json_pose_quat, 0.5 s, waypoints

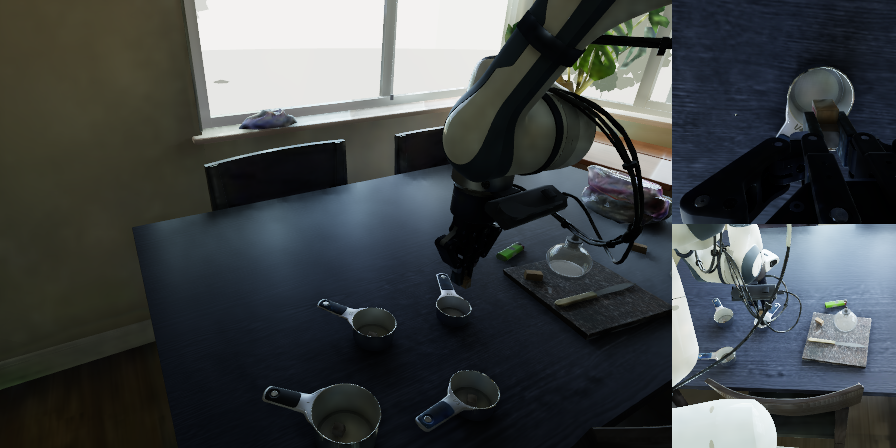R 608 48 88, 3 3 -100, -8 100 2, 15. Camera 186 513 483, 79 -42 -45, -47 -88 0
{"arm": {"position": [0.608, 0.048, 0.088], "rotation": [0.013, -0.039, 0.999, 0.012], "gripper": 0.015}}

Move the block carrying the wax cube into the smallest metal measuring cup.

{"arm": {"position": [0.609, 0.055, 0.075], "rotation": [0.000, -0.044, 0.999, 0.002], "gripper": 0.000}}
